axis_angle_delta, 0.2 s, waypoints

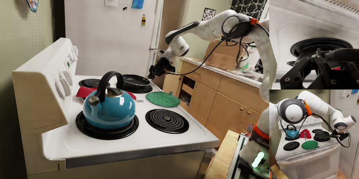R 686 -126 94, 15 67 -72, -97 22 0, 34. Camera 110 793 395, 57 -74 -36, -76 -64 13

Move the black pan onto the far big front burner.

position: -0.1 0.2 0.0; rotation: 1.00 0.06 0.06 0.5; gripper: 5.8
